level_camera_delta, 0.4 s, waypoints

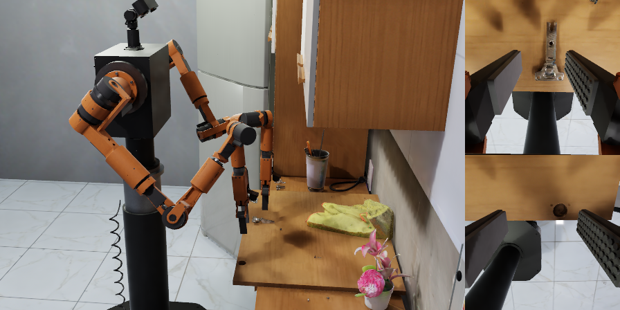R 39 802 1529, 10 100 -1, -11 0 -99, 64. L 119 837 1774, 0 100 0, -9 0 -100, 42. Camera 932, 0 34 94, 100 0 0

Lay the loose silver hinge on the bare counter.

R500500497500500500501 L498508489500500499502
